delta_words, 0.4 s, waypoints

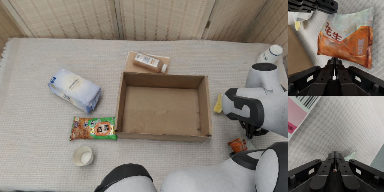R 434 831 197, 19 88 -44, 52 -47 -71, 1. L 357 833 111, -26 80 54, 51 59 -63, 1. Camera 876, 0 91 41, 100 0 0

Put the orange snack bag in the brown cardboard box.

R left 14 up 46 near 20 tipnear 1 close 1 L right 4 up 48 away 2 tipnear 1 cw 1 tipright 1 close 1
